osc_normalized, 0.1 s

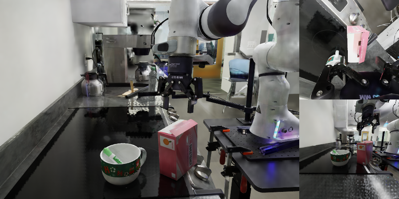R 450 213 203, 6 18 -98, -69 72 9, 88. Camera 581 823 424, -7 -96 -29, -100 7 0

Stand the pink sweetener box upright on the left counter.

[-0.010, -0.011, 0.001, 0.003, -0.002, 0.004, -1.00]
